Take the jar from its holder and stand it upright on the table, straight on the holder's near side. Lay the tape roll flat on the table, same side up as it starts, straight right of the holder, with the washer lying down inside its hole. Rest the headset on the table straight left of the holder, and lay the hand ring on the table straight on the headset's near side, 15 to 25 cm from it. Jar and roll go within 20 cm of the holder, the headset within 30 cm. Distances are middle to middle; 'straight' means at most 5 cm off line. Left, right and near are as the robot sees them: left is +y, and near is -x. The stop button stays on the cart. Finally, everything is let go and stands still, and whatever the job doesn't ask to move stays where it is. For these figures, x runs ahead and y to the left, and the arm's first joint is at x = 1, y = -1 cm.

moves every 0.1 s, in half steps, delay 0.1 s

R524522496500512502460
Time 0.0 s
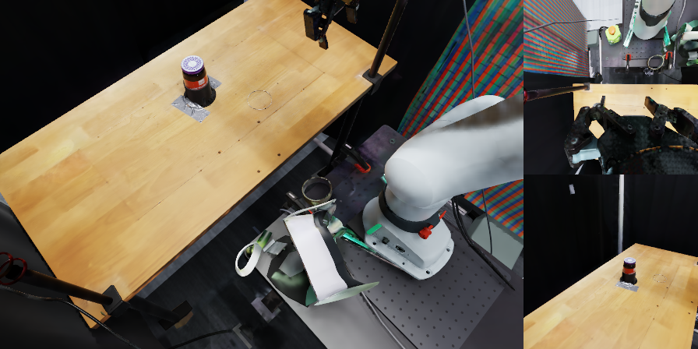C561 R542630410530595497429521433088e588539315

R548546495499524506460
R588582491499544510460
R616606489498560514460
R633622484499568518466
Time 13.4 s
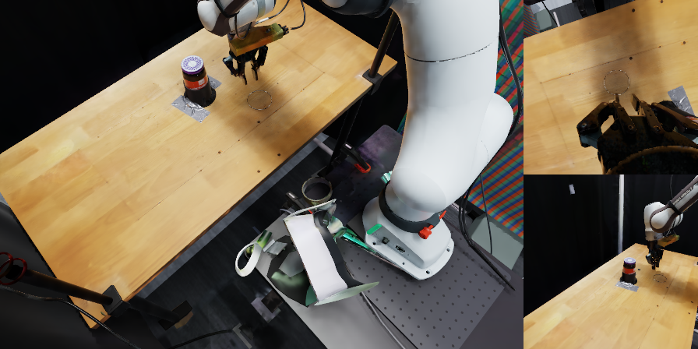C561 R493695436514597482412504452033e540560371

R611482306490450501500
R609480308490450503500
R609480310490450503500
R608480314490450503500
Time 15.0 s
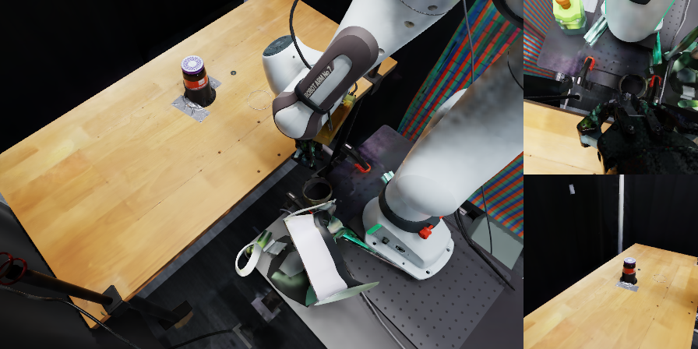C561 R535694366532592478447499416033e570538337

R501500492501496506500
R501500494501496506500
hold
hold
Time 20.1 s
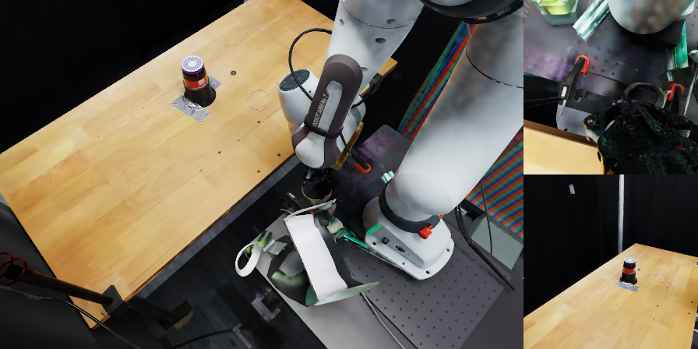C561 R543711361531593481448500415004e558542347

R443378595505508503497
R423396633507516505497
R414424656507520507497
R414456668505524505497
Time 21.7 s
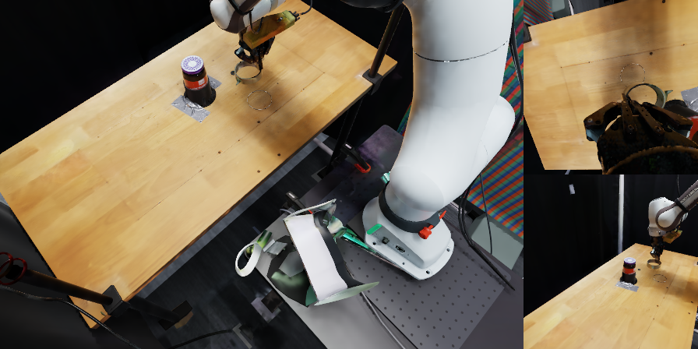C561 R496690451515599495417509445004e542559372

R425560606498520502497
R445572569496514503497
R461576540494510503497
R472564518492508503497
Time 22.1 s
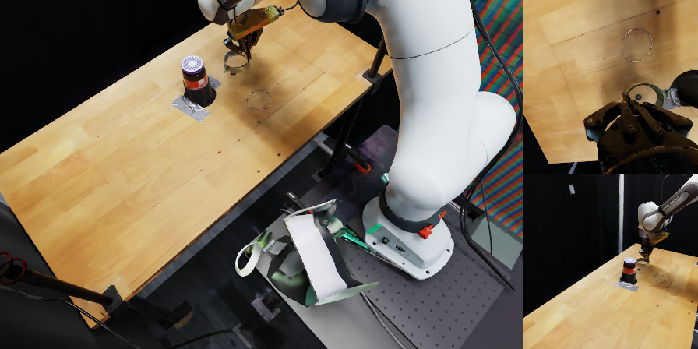C561 R488698466514599497413511451004e536572381

R477552511492506503497
R479532509495506505497
R479522507495506507497
R481514505495506507497
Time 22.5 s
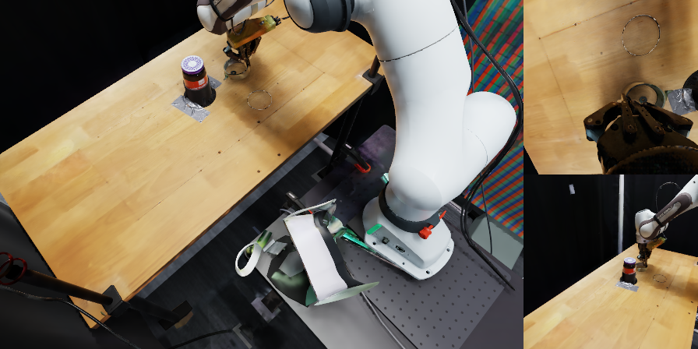C561 R488706467516599495413512451004e533579384

R480512503495506507497
R480508503495506507497
R480504503495506507497
R482502501495506507497
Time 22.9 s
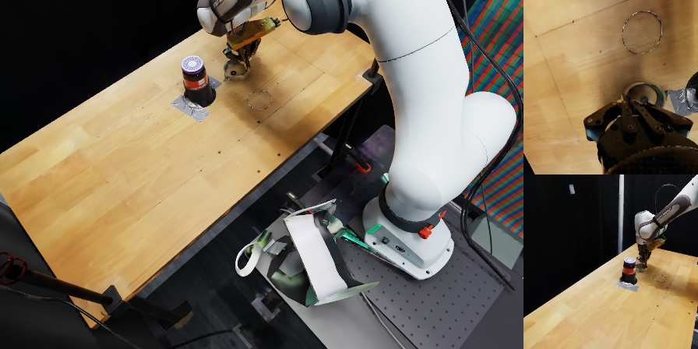C561 R487708467516599495413511452004e532580385

R482502501495506507497
R482502501495506507497
R482502501495506507497
R486502500495504505497
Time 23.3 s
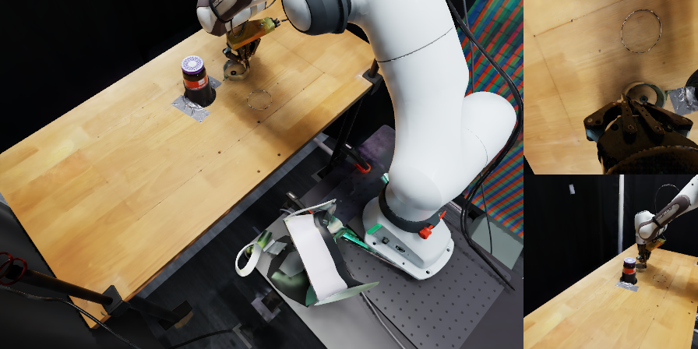C561 R487708468515599495413511452004e532580385

R490502498
R493500495496502503521
R497498494498500500521
R499498494498500500519
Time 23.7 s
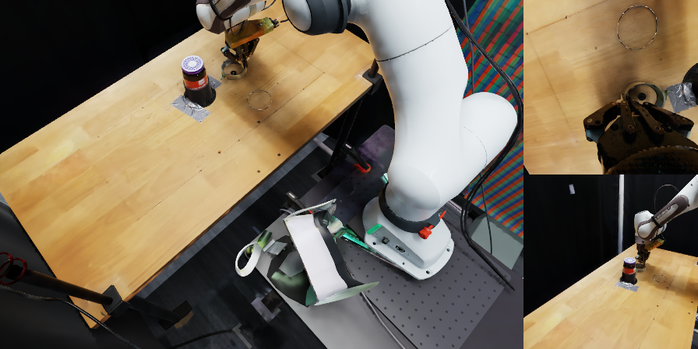C561 R485708468512599493412508454010e533581386

R501498496500500498509
R502498498
R504498497
hold
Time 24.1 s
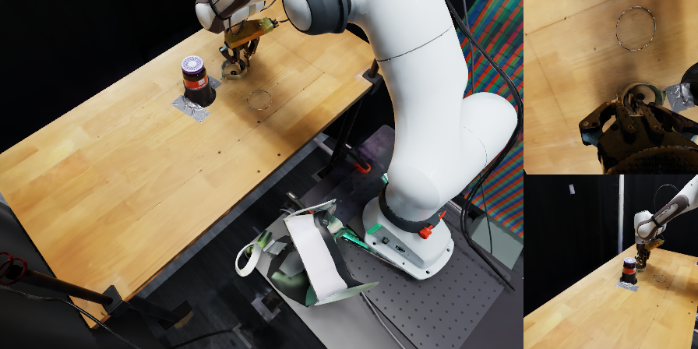C561 R485708468512599493412508454024e533581386

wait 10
R504500499
R504498499
hold
hold
hold
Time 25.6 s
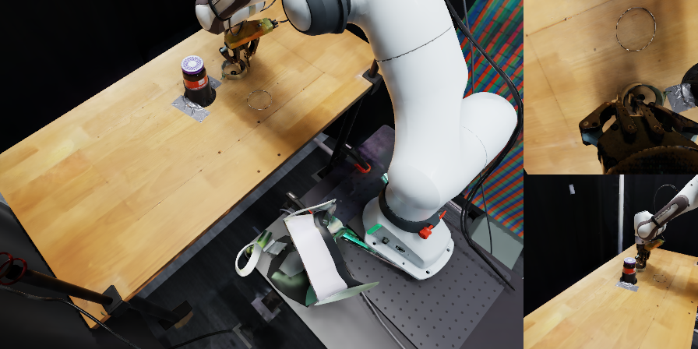C561 R485708468513599493412508454024e533581386

hold
hold
hold
hold
hold
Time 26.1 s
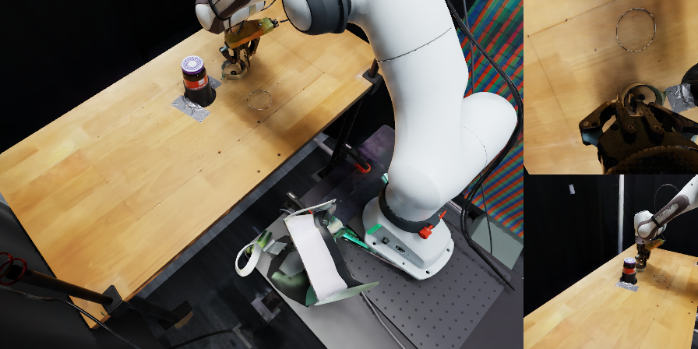C561 R485708467513599493412508454024e533581386

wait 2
R502468500
R504436497
R510388472
R516354443
R525358393500502500540
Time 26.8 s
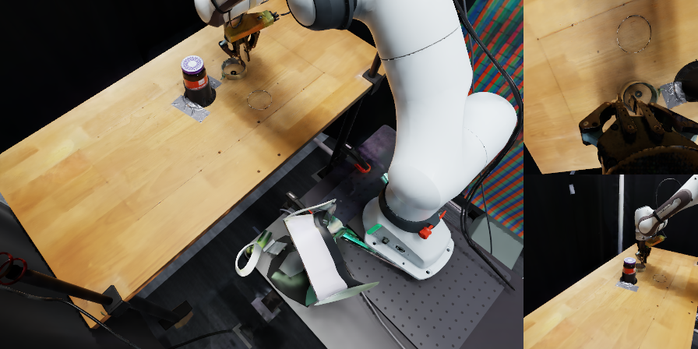C561 R485700467513599494412509454024e535576383

R533376352500502500540
R540408318502504500540
R544430304502504500540
R544442304504504501540
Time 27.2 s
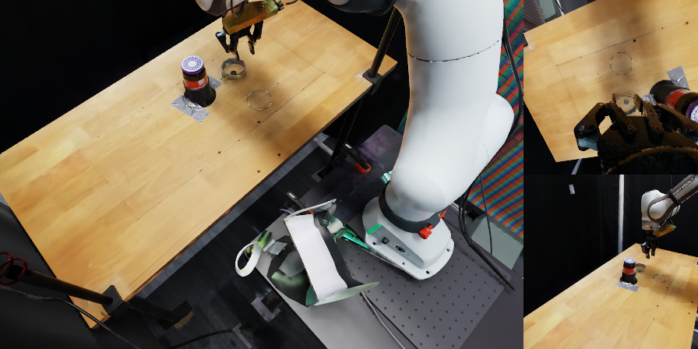C561 R487681449513599494411509455051e542558370

R544444307506504501532
R543442312508504503522
R539438314509504505513
R536436317509504505500
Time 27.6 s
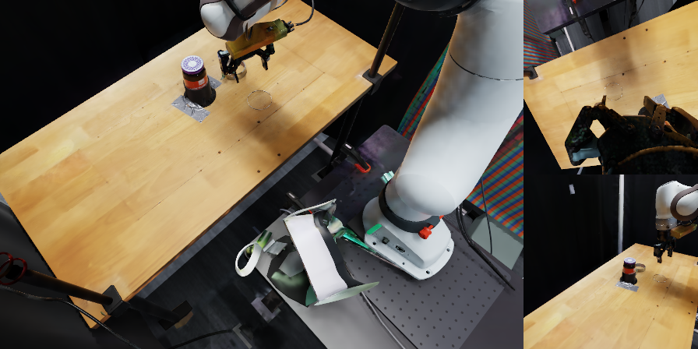C561 R493674421515599495410512458086e554545353

R534436319509504505500
R532434321509504505500
R535434323509504505500
R537432325508504503500
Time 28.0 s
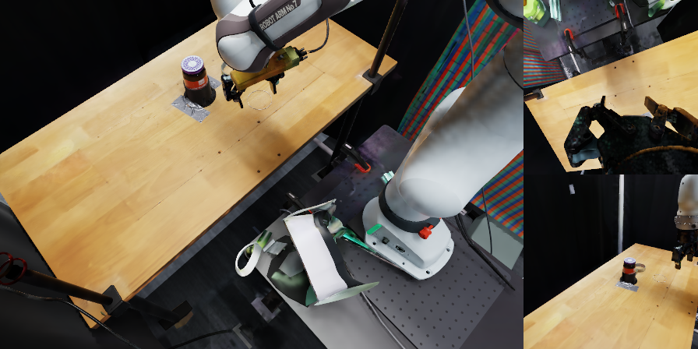C561 R497667393514599497409512460087e571538336

R535430325508506503500
R532430321507506503500
R530430322507506505500
R528430322505506505500
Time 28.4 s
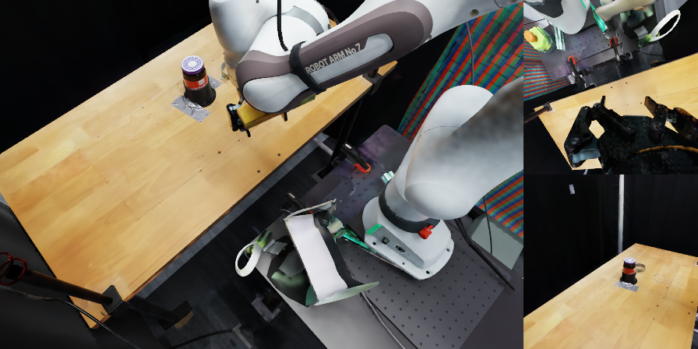C561 R503659366515599501409514462087e590539323

R528430322505506505500
R532436321505506505500
R536442321505506503500
R544456322505504503500
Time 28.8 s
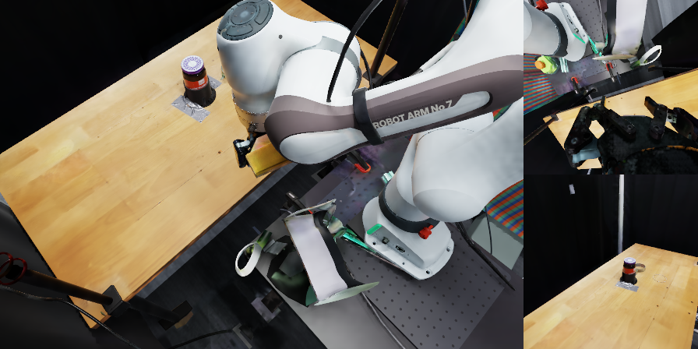C561 R508650340515599503408515465087e609545315

R553468322e599558483
R555482340e586554491
R558492358
R546498390
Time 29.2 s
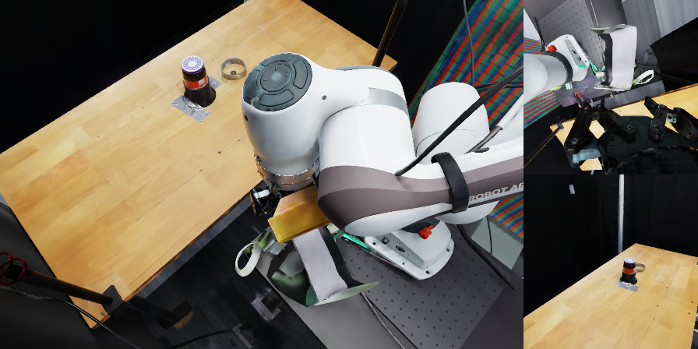C561 R516647315514599505407515466087e623552314

R536498412
R520496441
R508494460
R500492472
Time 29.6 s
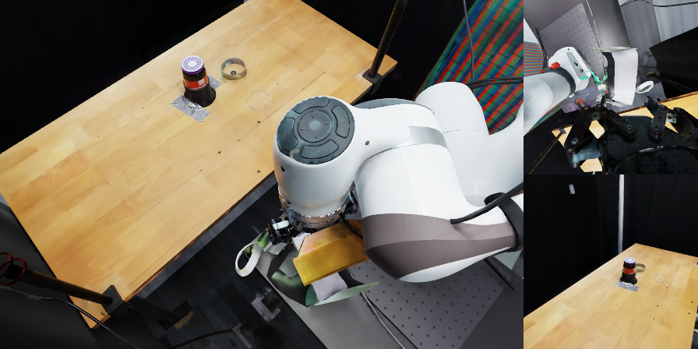C561 R522648304512599507407514467087e630557316

R498490476
R496490476
R496490476
R495490479
